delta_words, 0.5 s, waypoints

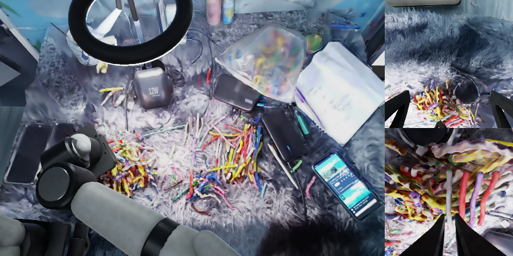R -216 612 188, 10 98 18, -53 -10 84, 11. L -253 529 10, 2 100 3, -100 2 8, 89. Camera 683, -4 92 39, 100 5 0

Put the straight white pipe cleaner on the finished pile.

R right 3 up 16 near 1 tipaway 0 open 3 L right 1 down 2 near 2
